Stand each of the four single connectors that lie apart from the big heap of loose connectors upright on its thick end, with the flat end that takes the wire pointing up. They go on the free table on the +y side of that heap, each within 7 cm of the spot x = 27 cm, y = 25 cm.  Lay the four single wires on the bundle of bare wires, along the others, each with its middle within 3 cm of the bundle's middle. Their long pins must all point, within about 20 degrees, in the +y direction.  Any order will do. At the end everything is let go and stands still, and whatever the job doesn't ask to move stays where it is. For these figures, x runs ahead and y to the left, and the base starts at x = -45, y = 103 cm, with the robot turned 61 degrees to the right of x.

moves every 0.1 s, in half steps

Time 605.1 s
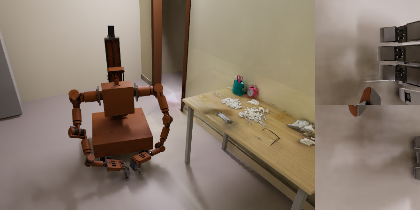C528 R393919688453588504428459555114e324827717 L453917697516599500482503402032e526820765 E500534

L496508501503506497500
L492512500503510497500
L490512500501512496500
L491512502500510498500
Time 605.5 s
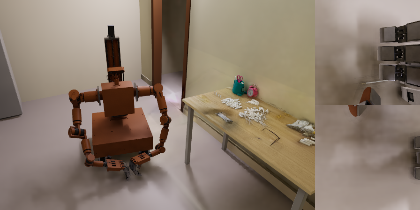C528 R393919688453588504428459555114e324827717 L452919695518598500477505403032e522821763 E500534

L493514502500508498500
L495516503
L495514503
L498514501
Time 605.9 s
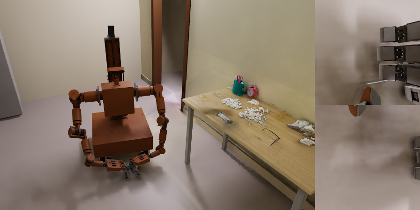C528 R393919688453588504428459555114e324827717 L452922696519598500474505404032e515823764 E500534

L498514501
L498508501
L498502501
hold
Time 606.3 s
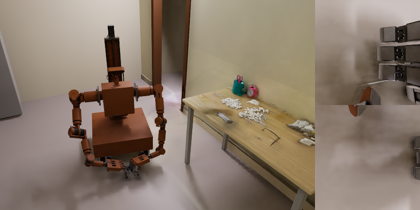C528 R393919688453588504428459555114e324827717 L452923696519598500474505404032e511825765 E500534

hold
L503502503
L505502503
L503502503
L505506503
L504508501
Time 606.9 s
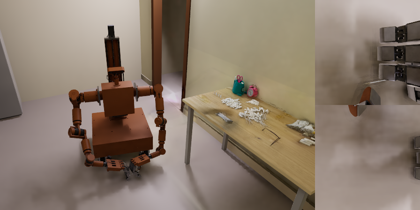C528 R393919688453588504428459555114e324827717 L453924696519598500474505404032e511826765 E500534

L500510500
L496508501
L498508501
L500508500
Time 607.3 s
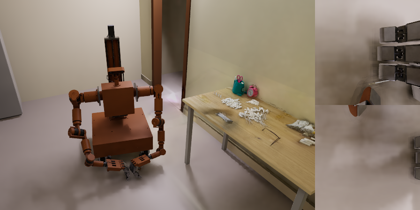C528 R393919687453588504428459556114e324828717 L453926697520598500474505404032e506829767 E500534

L500508500
L498506500
hold
hold
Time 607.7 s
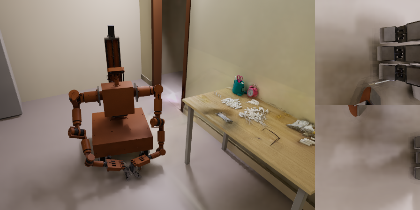C528 R393919687453588504428459556114e324828717 L453926697520598500474505404032e506829767 E500534

hold
hold
hold
hold
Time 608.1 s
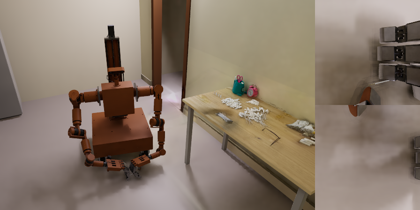C528 R393919687453588504428459556114e324828717 L453926697519598500474505404032e506829767 E500534

hold
hold
hold
hold
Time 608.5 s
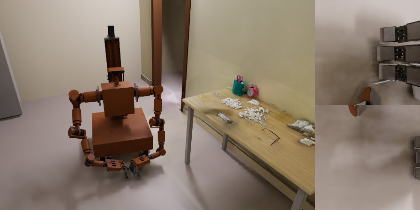C528 R393919687453588504428459556114e324828717 L453926697519598500474505404032e506829767 E500534

hold
hold
hold
hold
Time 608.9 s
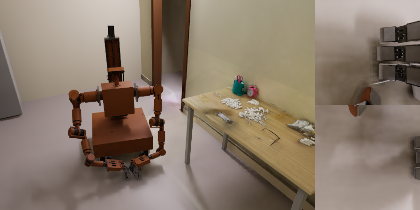C528 R393919687453588504428459556114e324828717 L453926697519598500474505404032e506830767 E500534

hold
hold
hold
L500502498500500500489
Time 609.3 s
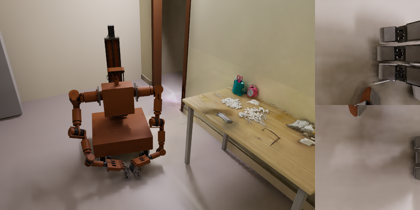C528 R393919687453588504428459556114e324828717 L453926697519598500473505404025e506830767 E500534

L500502498500500498489
L500502498
hold
hold
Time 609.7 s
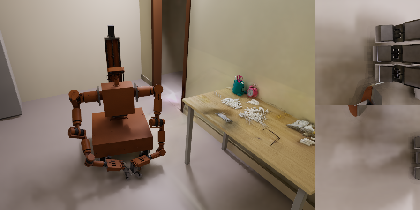C528 R393919687453588504428459556114e324828717 L453927697520598500474506404020e506830767 E500534

Le511490488
Le511490488
hold
hold
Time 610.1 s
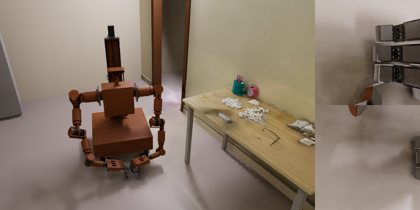C528 R393919687453588504428459556114e324828717 L452926697520598500473506404020e507829766 E500534

hold
hold
hold
hold
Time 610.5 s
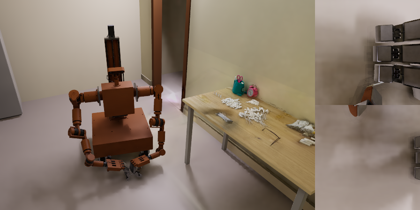C528 R393919687453588504428459556114e324828717 L452926697520598500473506404020e507828766 E500534

hold
hold
L500502500500498500493
L500502500500498500493
hold
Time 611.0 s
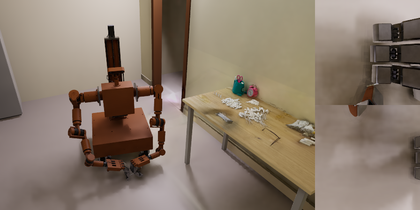C528 R393919687453588504428459556114e324828717 L452927697520598500474506404012e508828765 E500534

hold
hold
hold
hold
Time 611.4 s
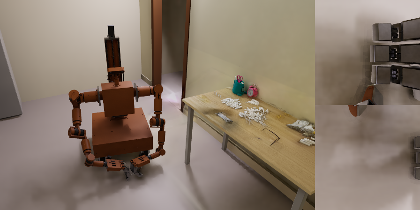C528 R393919687453588504428459556114e324828717 L452927697520598500474506404012e508828765 E500534

hold
hold
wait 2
L502502500500502498500
L500504500
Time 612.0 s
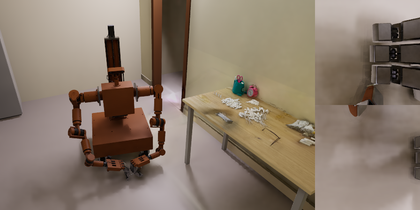C528 R393919687453588504428459556114e324828717 L452927697520598501474506404012e508827765 E500534

L500504498500500498500
Le506494491
hold
hold
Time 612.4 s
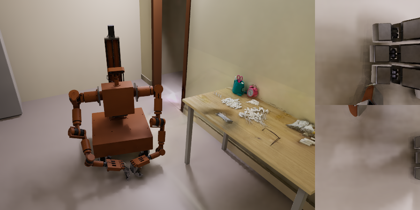C528 R393919687453588504428459556114e324828717 L452927697521598501474507404012e508827764 E500534

hold
hold
hold
hold
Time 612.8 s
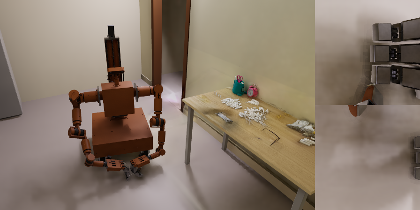C528 R393919687453588504428459556114e324828717 L452927697521598501474507404012e508827764 E500534

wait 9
L500502500502500499496
hold
L500500500500500500506
hold
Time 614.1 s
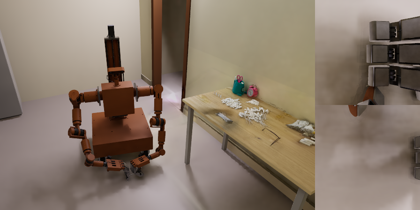C528 R393919687453588504428459556114e324828717 L452927697522598501474507404004e509826763 E500534

hold
hold
hold
hold
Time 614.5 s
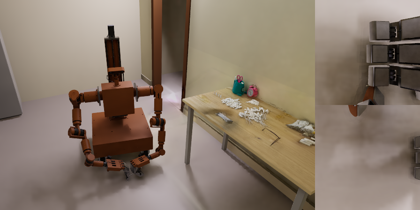C528 R393919687453588504428459556114e324828717 L452927697522598502474507404004e509826763 E500534

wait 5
L500498500
L498494500
L499492498
L499492498
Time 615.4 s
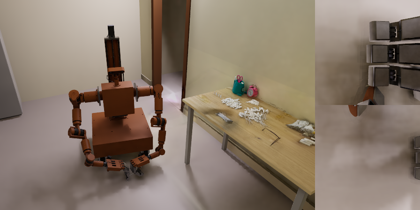C528 R393919687453588504428459556114e324828717 L452926697521598501474507404004e511823761 E500534

L499492498
L498492500
L498492500
L498492500
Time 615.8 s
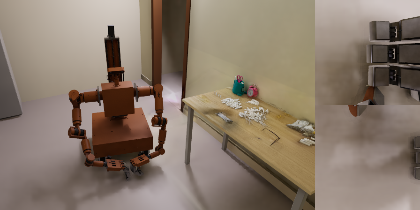C528 R393919687453588504428459556114e324828717 L451924697522598501474507404004e513821758 E500534

L498496500
hold
hold
hold
L500500500500500500525
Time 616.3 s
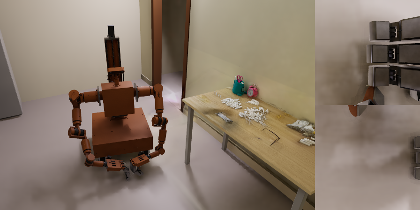C528 R393919687453588504428459556114e324828717 L451924697522598501474507404013e513820758 E500534

L500500500500500500525
L500500500500500500506
hold
hold
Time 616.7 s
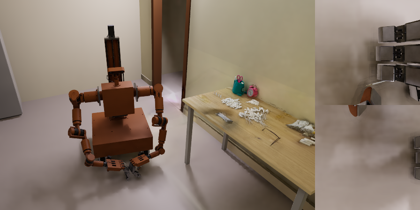C528 R393919687453588504428459556114e324828717 L451924697522598501474507404028e513820758 E500534

hold
hold
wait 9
L500502500
L502504500
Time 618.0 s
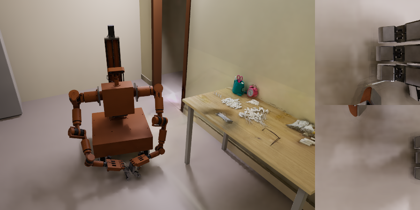C528 R393919687453588504428459556114e324828717 L452924696522598501474507404028e513820758 E500534

L502504500
L502506500
L502506500
L502506500
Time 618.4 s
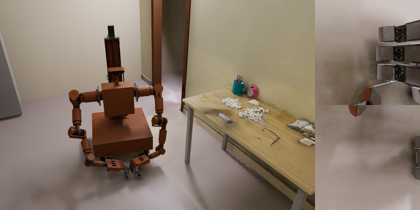C528 R393919687453588504428459556114e324828717 L453925696522598501474507404028e513821759 E500534

hold
hold
hold
hold
L498502500
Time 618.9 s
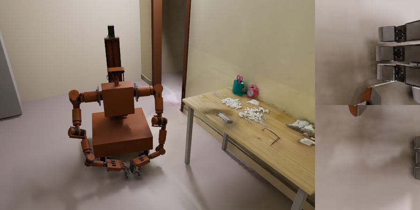C528 R393919687453588504428459556114e324828717 L453925696522598501474507404028e512822759 E500534

L498504500
L498506500
L496506501
L498504501
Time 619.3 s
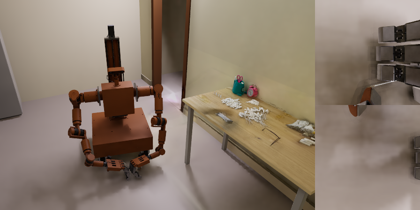C528 R393919687453588504428459556114e324828717 L452926696522598502474507404028e511823760 E500534

hold
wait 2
L500502498500500500486
L500502500500500500486
hold
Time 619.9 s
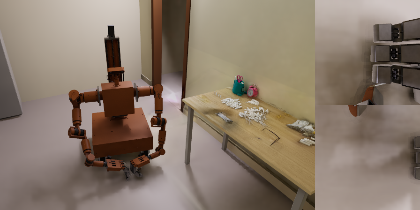C528 R393919687453588504428459556114e324828717 L453926696522598501474507404014e511823760 E500534

hold
hold
hold
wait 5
L498500500500500500495
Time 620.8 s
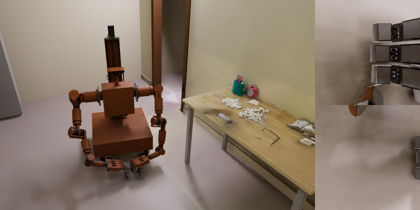C528 R393919687453588504428459556114e324828717 L452926696522598501474507404008e511823760 E500534

L498500500500500500495
L500500498500500500506
L500500500
L500502500500500500505
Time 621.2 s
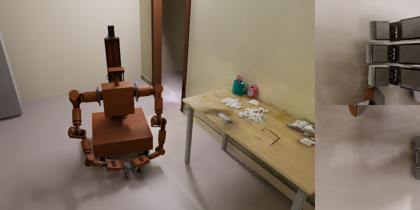C528 R393919687453588504428459556114e324828717 L452926696522598502474507404004e511823760 E500534

hold
hold
hold
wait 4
R498498501
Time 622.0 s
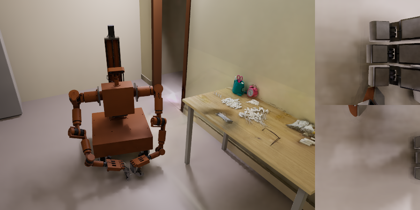C528 R393919687453588504428459555114e323828717 L452926696522598502474507404004e511823760 E500534

R498494500
R496492499
R498488500
R491484496
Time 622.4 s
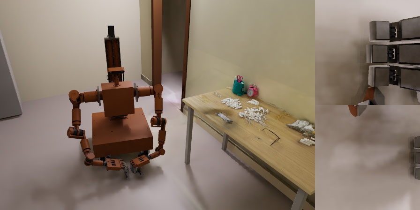C528 R392917687453588504428459555114e320830719 L452926696522598501474507404004e511823761 E500534

R483482492
R474474489
R468466488
R466466486
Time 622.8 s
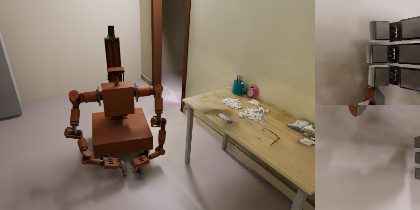C528 R387910685453588504428459556114e314832719 L452926696522598501474507404004e511823761 E500534

R466466486
R476476490
R483486492
R493494496
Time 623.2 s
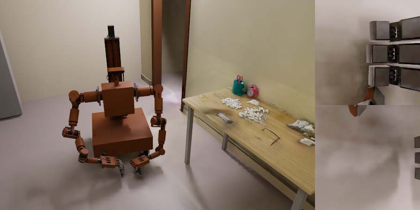C528 R382906683453588504428459556114e309832719 L452926696522598501474507404004e511823760 E500534

hold
hold
hold
L500496500
L500490498
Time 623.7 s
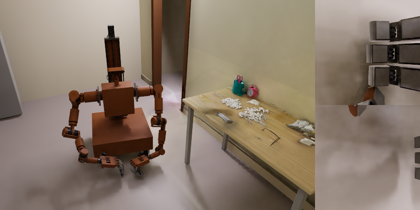C528 R382906683453588504428459556114e309832719 L451925697521598502473507404004e512822759 E500534

L501486496
L504484493
L503484495
L501484494
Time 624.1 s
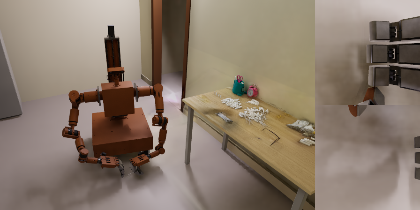C528 R382906683453588504428459556114e309832719 L451922696522598501473507404004e515818756 E500534

L501484494
L501484494
L503486495
L501488494
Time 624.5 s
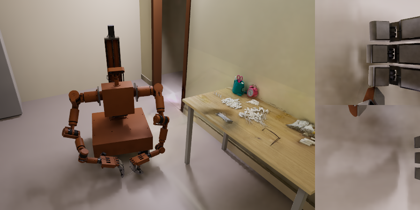C528 R382906683453588504428459556114e309832719 L452919695522598501473507404004e517814754 E500534

L501494496
hold
hold
hold
R492492498
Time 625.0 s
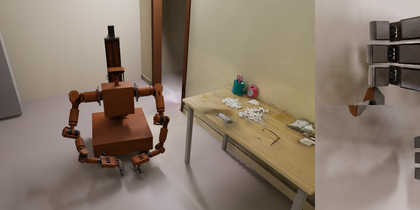C528 R382905683453588504428459556114e308832719 L452919695522598501474507404004e517814753 E500534

R485482494
R469462484
R454446476
R442432469
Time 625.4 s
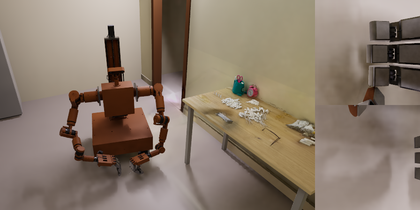C528 R374897680452588505428458555114e302831718 L452919695522598501474507404004e517814753 E500534

R434424467
R432420467
R434418465
R436422468
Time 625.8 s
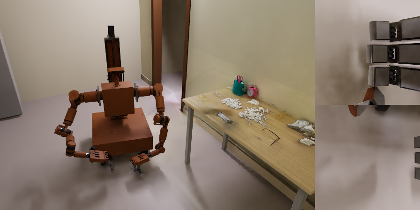C528 R361880674453588505428458555114e293828715 L452919695522598501474507404004e517814753 E500534

R438426468
R451440473
R462452478
R474470487
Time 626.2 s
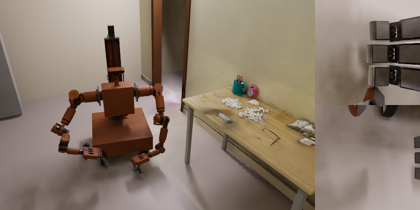C528 R351868669453588505428458556114e288823711 L452919695522598501474507404004e517814753 E500534

R483482492
R493492496
hold
hold
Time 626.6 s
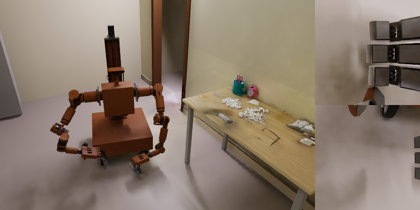C528 R350867668453588505428458556114e287822710 L452919695522598501474507404004e517813753 E500534

hold
R500486500e500486500 L500486500e500488500
R500472500e500472500 L500472500e500474500
R500464500e500464500 L500464500e500464500
R500464500e500464500 L500464500e500464500
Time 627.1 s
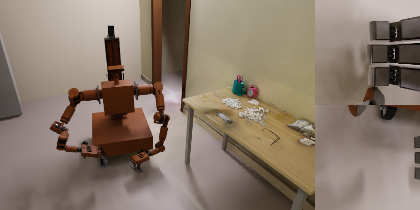C528 R350862668453588505428458556114e287817710 L452914694522598502474507404004e517808753 E500534

R500464500e500464500 L500464500e500464500
R500464500e500464500 L500464502e500464500
R500464500e500464500 L500464500e500464500
R500464500e500464500 L500464500e500464500
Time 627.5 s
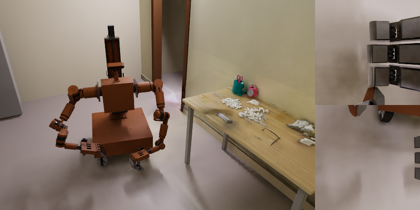C528 R350854668453588505428458556114e287810710 L452907694522598502474507404004e517801753 E500534

R500464500e500464500 L498464501e500466500
R500464500e500464500 L500464500e500464500
R500464500e500464500 L500464500e500464500
R500464500e500464500 L500464500e500464500
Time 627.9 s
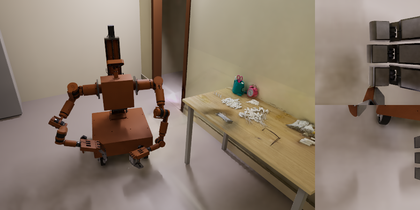C528 R350847668453588505428458556114e287803710 L452900694522598502474507404004e517794753 E500534

R500464500e500464500 L500464500e500464500
R500464500e500464500 L500464500e500464500
R500464500e500464500 L500464500e500464500
R500464500e500464500 L500464500e500464500
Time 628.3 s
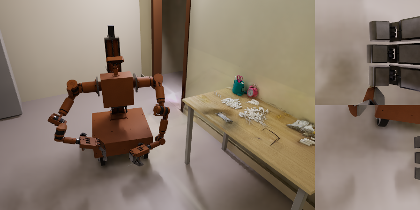C528 R350840668453588505428458556114e287796710 L452893694522598502474507404004e517788753 E500534

R500464500e500464500 L498464500e500464500
R500464500e500464500 L500464500e500464500
R500464500e500464500 L500464500e500464500
R500464500e500464500 L500464500e500464500
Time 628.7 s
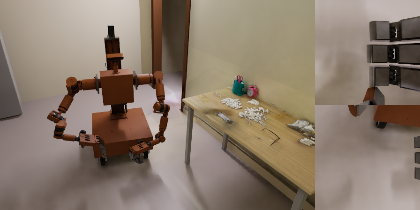C528 R350833668453588505428458556114e287789710 L452886694522598502474507404004e517781753 E500534

R500464500e500464500 L500464502e500464500
R500464500e500464500 L500464500e500464500
R500464500e500464500 L500464500e500466500
R500466500e500464500 L500464500e500466500
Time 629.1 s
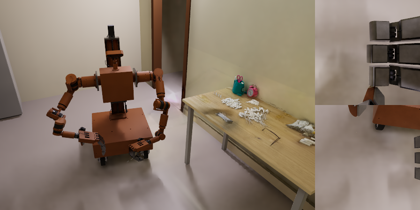C528 R350826668453588505428458556114e287782710 L452879694522598502474507404004e517773753 E500534

R500464500e500464500 L500464500e498464500
R500464500e500466500 L500464500e498464500
R500464500e500466500 L500464500e500466500
R500464500e500466500 L500464500e500466500
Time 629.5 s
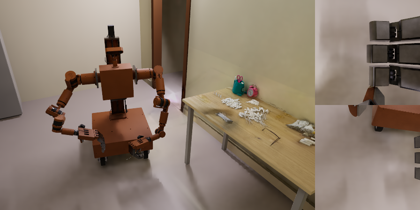C528 R350819668453588505428458556114e287775710 L452872694522598502474507404004e517766753 E500534

R500464500e500464500 L500466500e500466500
R500464500e500464500 L500466500e500466500
R500464500e500464500 L500464500e500464500
R500464500e500464500 L500464500e500464500
